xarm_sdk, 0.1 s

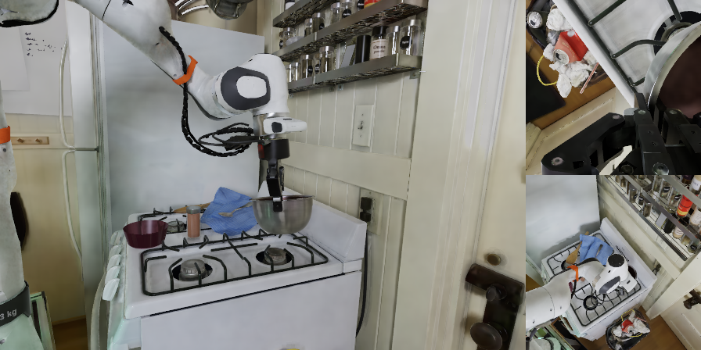R 539 -145 152, 6 -11 -99, 77 64 -2, 8. Camera 62 -640 340, 64 75 -16, 76 -65 4
arm.set_servo_cartesian([538.8, -144.8, 151.9, -178.9, 7.0, 129.9])
arm.set_gripper_position(79)

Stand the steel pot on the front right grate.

arm.set_servo_cartesian([533.1, -141.5, 163.8, -178.6, 6.2, 130.0])
arm.set_gripper_position(2)
